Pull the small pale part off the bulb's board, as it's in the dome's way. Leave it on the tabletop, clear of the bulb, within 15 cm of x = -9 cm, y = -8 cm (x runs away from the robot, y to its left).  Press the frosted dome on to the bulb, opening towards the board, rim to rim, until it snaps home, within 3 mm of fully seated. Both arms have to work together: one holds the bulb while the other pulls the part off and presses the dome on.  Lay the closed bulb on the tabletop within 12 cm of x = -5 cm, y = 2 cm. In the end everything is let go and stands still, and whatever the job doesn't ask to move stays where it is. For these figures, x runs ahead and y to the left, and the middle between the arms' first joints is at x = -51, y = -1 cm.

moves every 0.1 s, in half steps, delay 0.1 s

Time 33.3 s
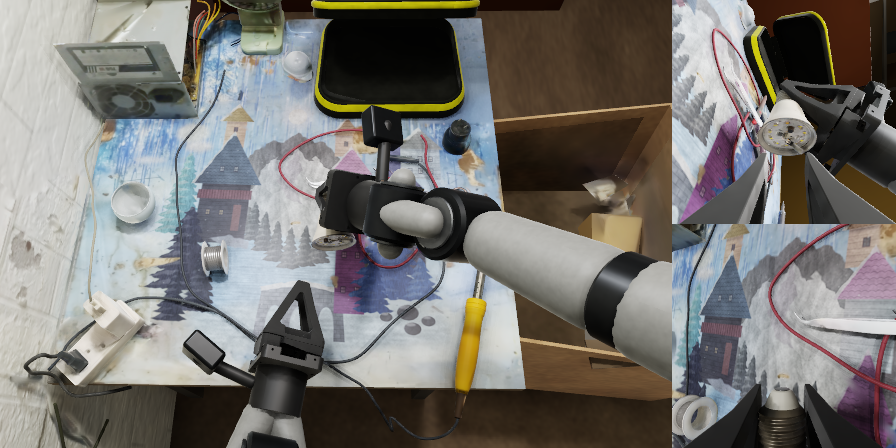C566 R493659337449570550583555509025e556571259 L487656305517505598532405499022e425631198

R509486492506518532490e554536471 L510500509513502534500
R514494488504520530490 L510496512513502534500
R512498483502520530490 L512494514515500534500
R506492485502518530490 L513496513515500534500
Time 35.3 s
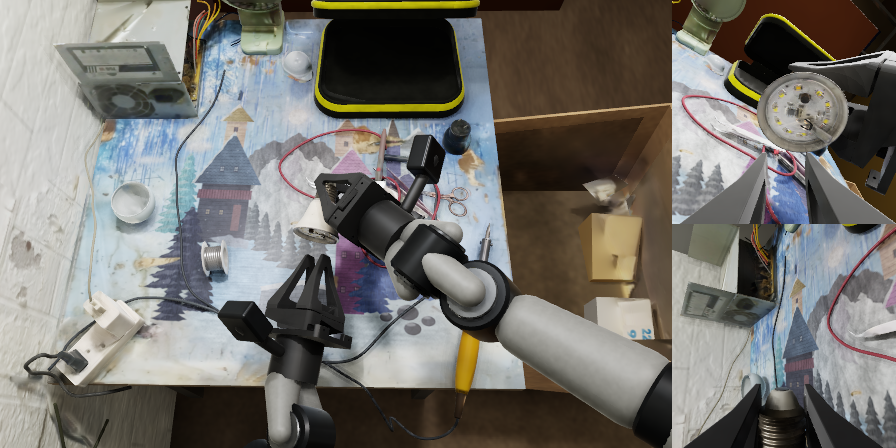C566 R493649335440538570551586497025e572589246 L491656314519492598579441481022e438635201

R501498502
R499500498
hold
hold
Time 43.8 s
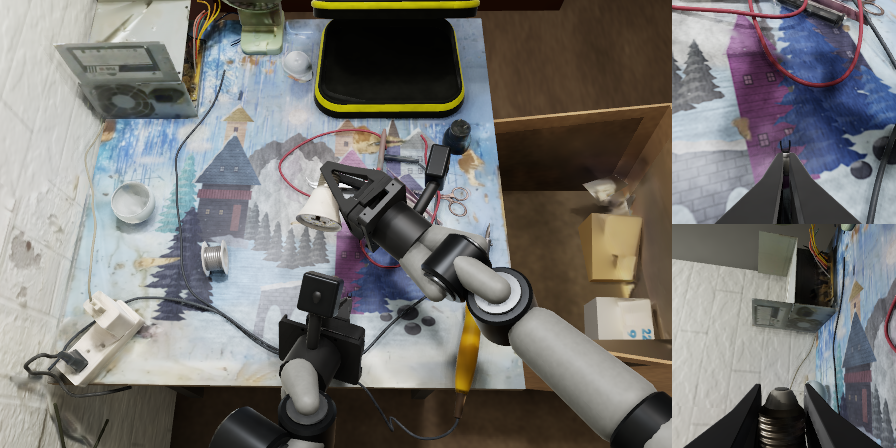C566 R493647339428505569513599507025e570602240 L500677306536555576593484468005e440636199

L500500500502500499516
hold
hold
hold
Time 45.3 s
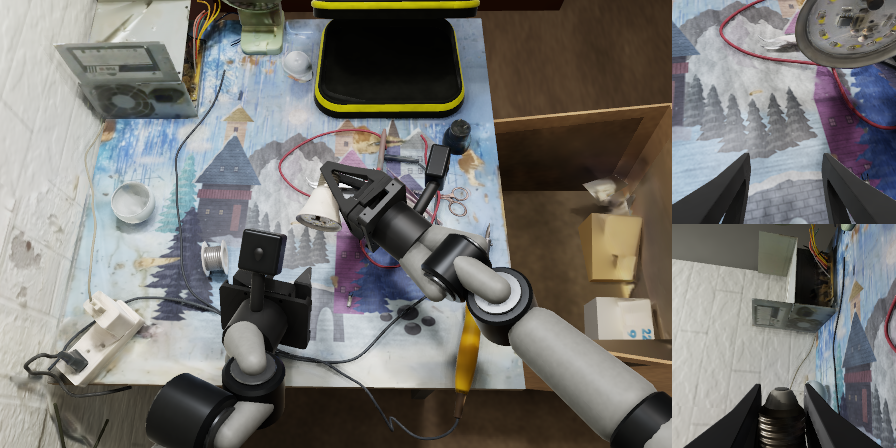C566 R493647339428505569513599507025e570602240 L481664314523558578597492477046e440636201

L442482533495488504515e530506517
L442484533495486504515
L436490532494484505509
L434490534494484505515
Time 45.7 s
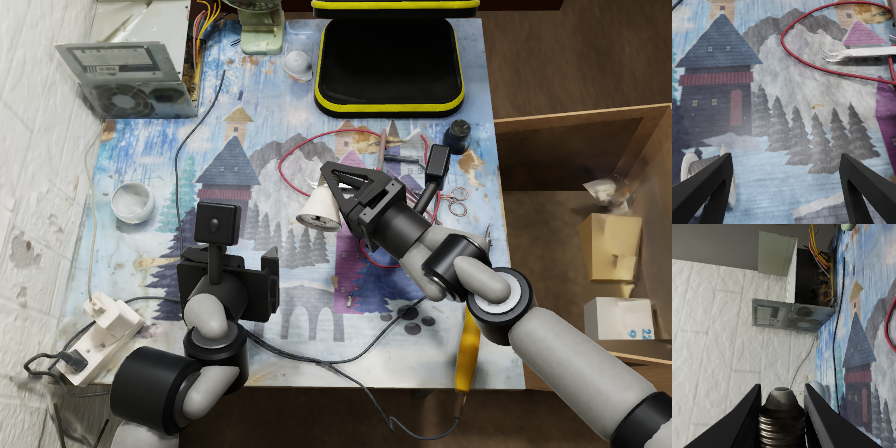C566 R493647339428505569513599507025e570602240 L468662320514562578599495486063e443637204

L433496532493482504515e533500530
L435498528493482504509e540500529
L439500527493480501500
L436502527493478501500
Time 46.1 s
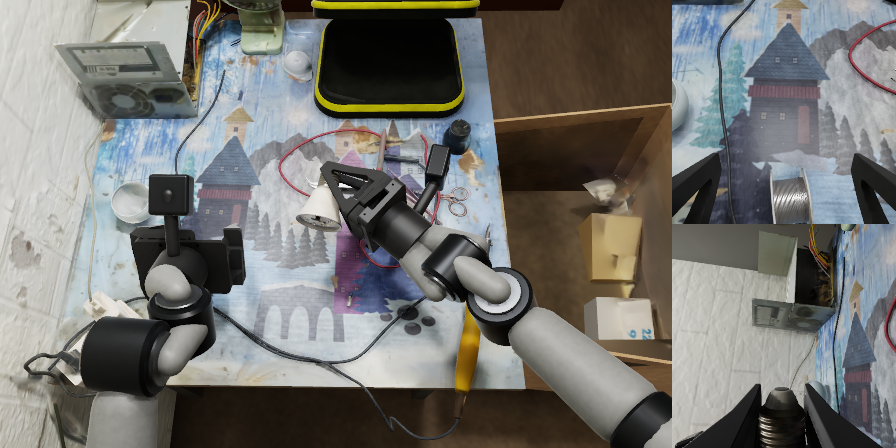C566 R493647339428505569513599507025e570602240 L454661326502565576600498500077e447637210

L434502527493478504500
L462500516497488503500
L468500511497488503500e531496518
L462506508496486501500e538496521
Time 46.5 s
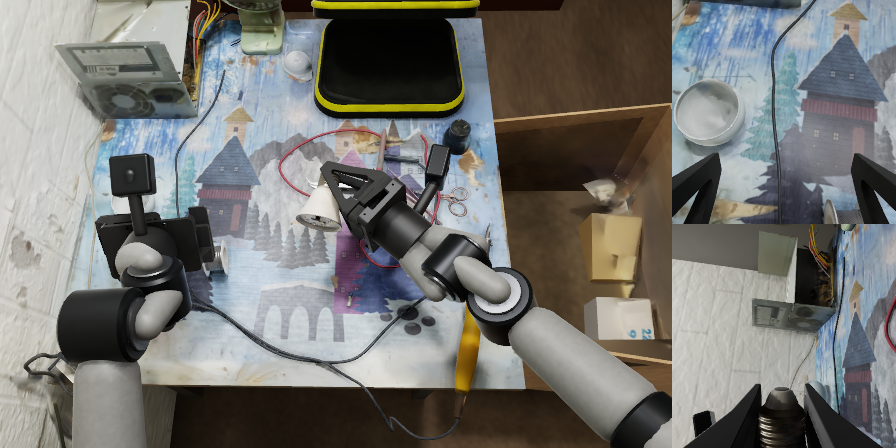C566 R493647339428505569513599507025e570602240 L442661331491567574599500512077e450636215

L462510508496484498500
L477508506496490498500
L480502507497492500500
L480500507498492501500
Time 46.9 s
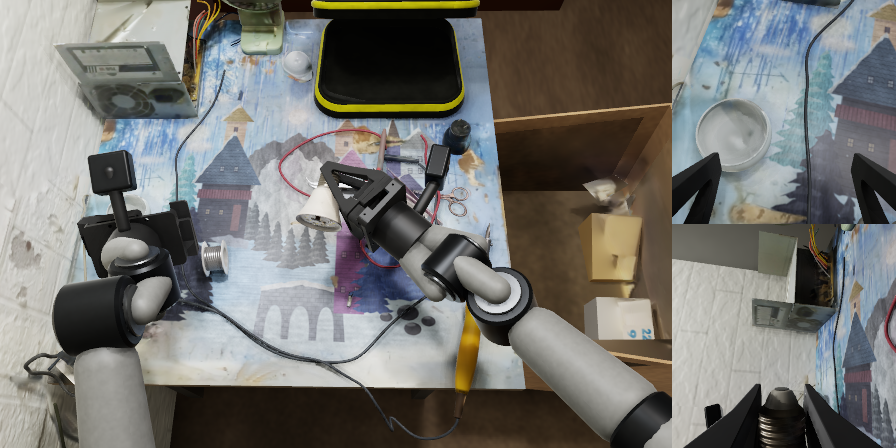C566 R493647339428505569513599507025e570602240 L436663332485569571598500520077e455635218

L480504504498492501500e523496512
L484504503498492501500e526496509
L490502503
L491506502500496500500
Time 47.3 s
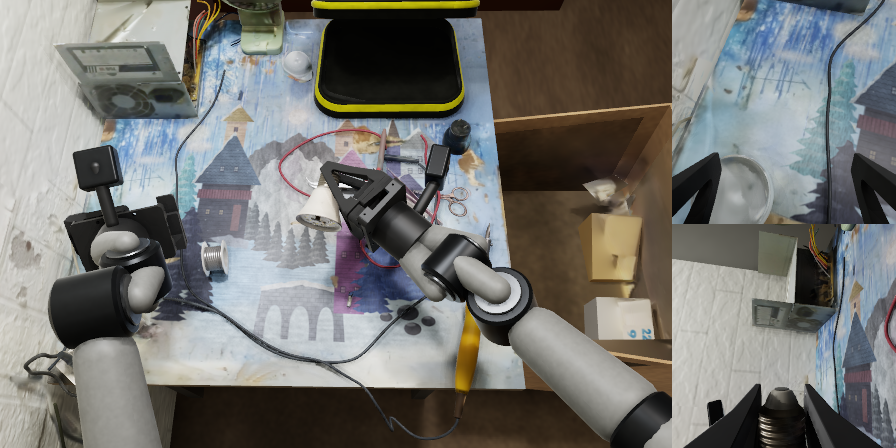C566 R493647339428505569513599507025e570602240 L432663332481569570597502525077e458634220

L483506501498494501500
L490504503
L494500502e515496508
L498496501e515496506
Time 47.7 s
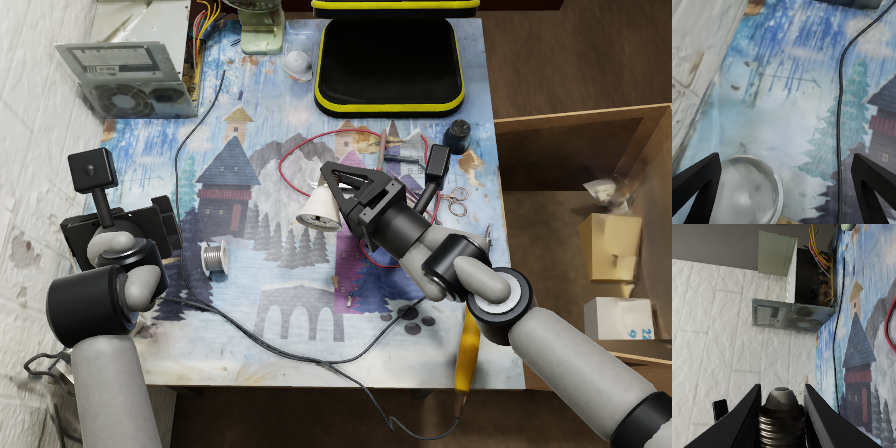C566 R493647339428505569513599507025e570602240 L429664332479570569596502527077e459634221

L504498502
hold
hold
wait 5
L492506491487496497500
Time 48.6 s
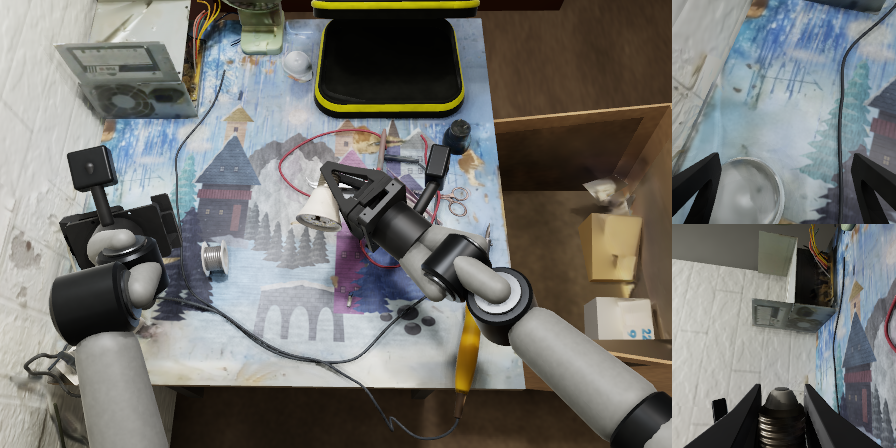C566 R493647339428505569513599507025e570602240 L429664332479570569596502528077e460634222

L484512484474494493500
L479512484470494492500
L481506490471494493500
L485514489474496493500
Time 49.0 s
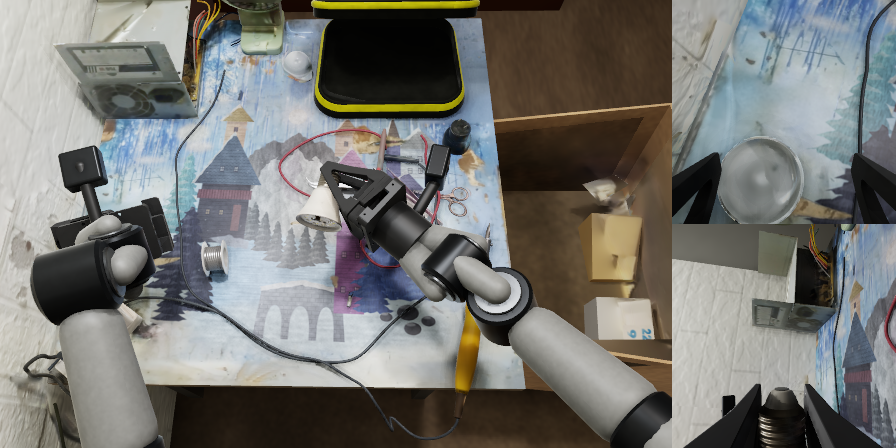C566 R493647339428505569513599507025e570602240 L426667329480581555595503531077e459632227

L487518487476496494500
L491522489486498496500
L494522492493500498500
L498522494494500499500
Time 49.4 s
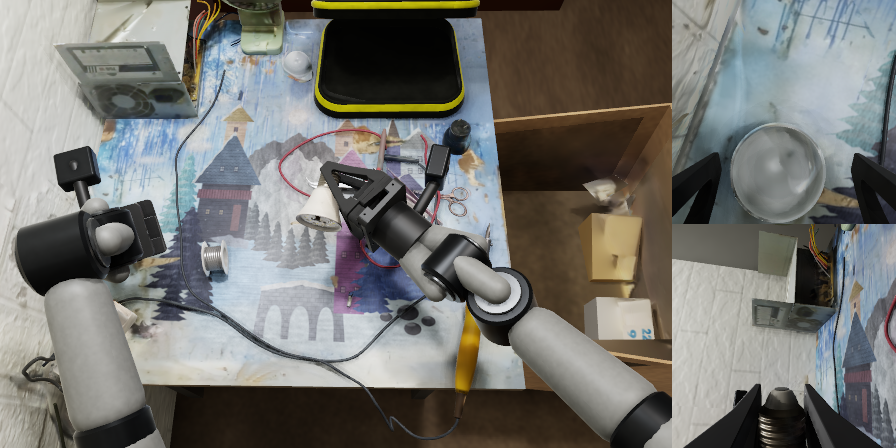C566 R493647339428505569513599507025e570602240 L425671326482588544594503533077e458629233

L496516495
L495510497
L493510498
L495514497497500500500
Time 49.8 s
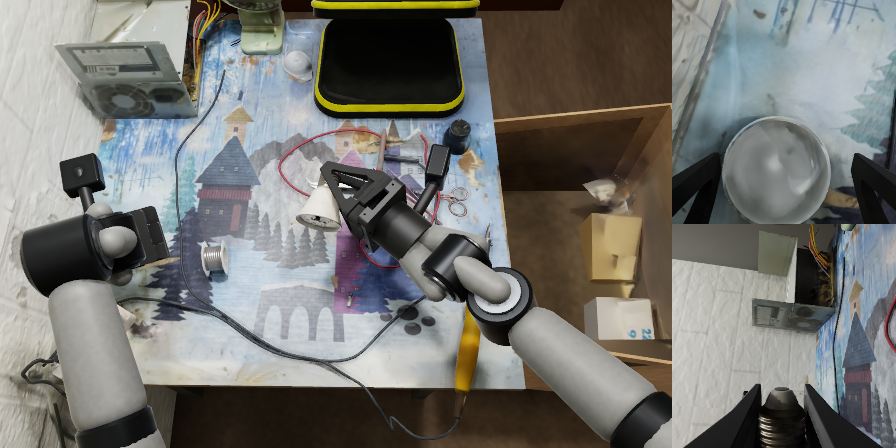C566 R493647339428505569513599507025e570602240 L425673326483589542594503533077e457629233

L496520493
L498518494
L496510498
L497508497
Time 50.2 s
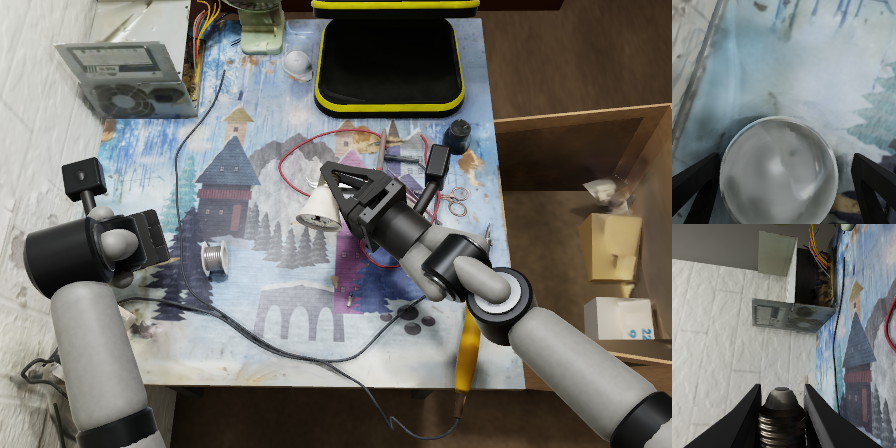C566 R493647339428505569513599507025e570602240 L424676325483590541594503533077e457629232

L497504497
hold
hold
hold
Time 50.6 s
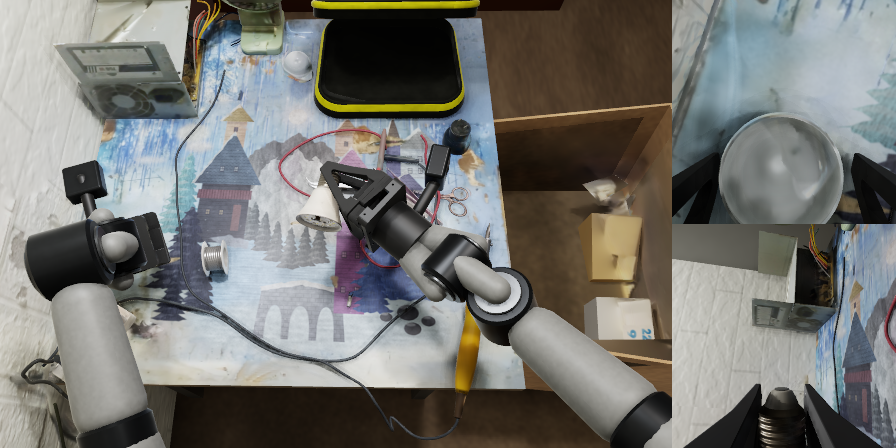C566 R493647339428505569513599507025e570602240 L424677325483590540594503533077e457629232

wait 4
L498494501498500501495
L498490501498500501495
L498486501498500501491
L497484500500500500494
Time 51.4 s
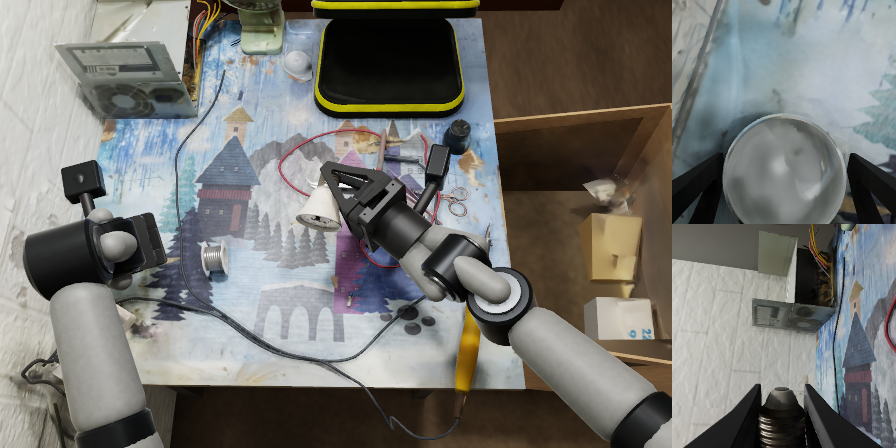C566 R493647339428505569513599507025e570602240 L424676325483590540594503533071e457629232

L497486500
L498490501
L500496500497500500460
L501496502499500498460
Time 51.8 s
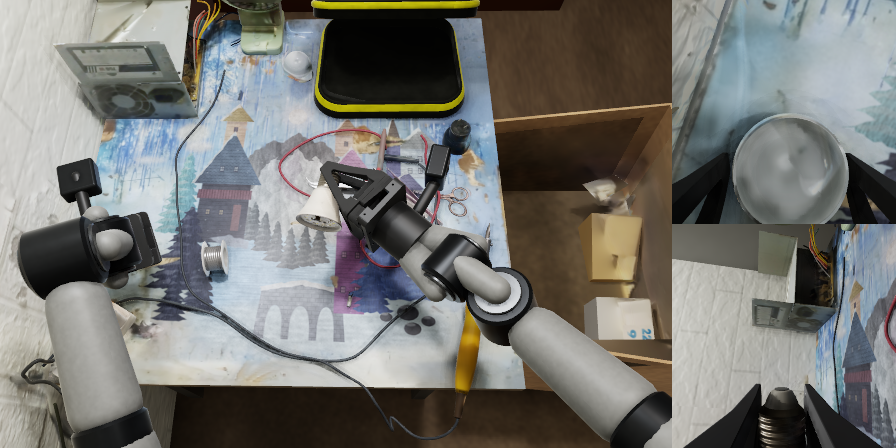C566 R493647339428505569513599507025e570602240 L423675324483590540594503533062e457629232

L503494503500500500460
L502500499500500500460
L502502499500500500460
hold
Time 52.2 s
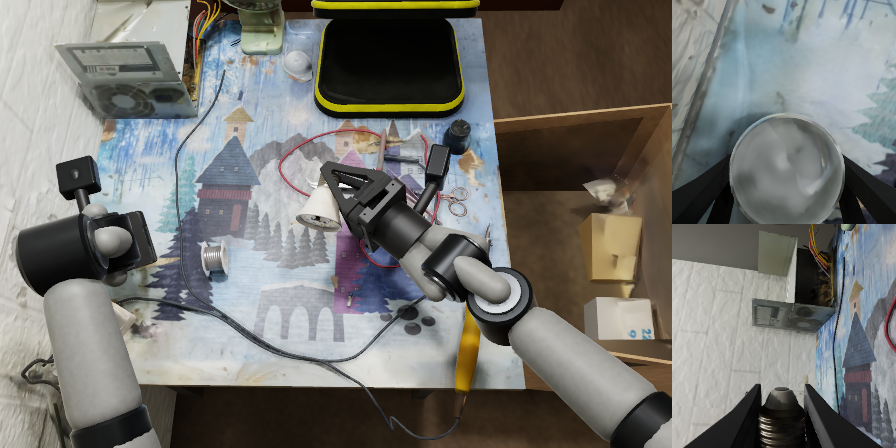C566 R493647339428505569513599507025e570602240 L423674325483590540594503533056e457629233

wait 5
L504490507
L507480518
L511478538505500503490
L512480555512502505490
L515490565516506507490
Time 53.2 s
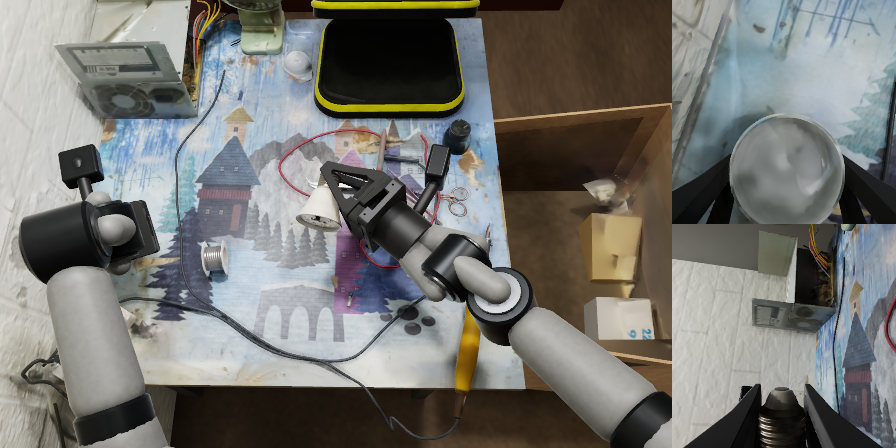C566 R493647339428505569513599507025e570602240 L425672329482589542595503533056e457627235

L514494564518506509490
L509494545514504507490
L508496538509504505490
L506496539511504507490
